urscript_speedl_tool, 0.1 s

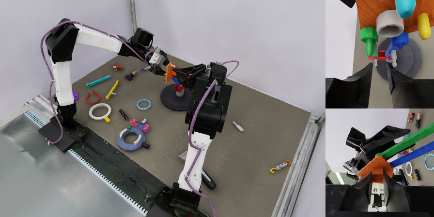R 56 548 719, -66 0 75, 0 100 0, 21. L 33 608 796, 87 41 -28, -48 54 -69, 31. Camera 776, 0 73 68, 100 1 0

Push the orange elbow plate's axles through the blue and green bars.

speedl(in_tool([0.000, 0.000, 0.000, 0.00, 0.00, 0.00]), a=5) # right
rq_move(253) # right
speedl(in_tool([0.002, -0.004, 0.003, 0.00, 0.00, 0.00]), a=5) # left
rq_move(164) # left
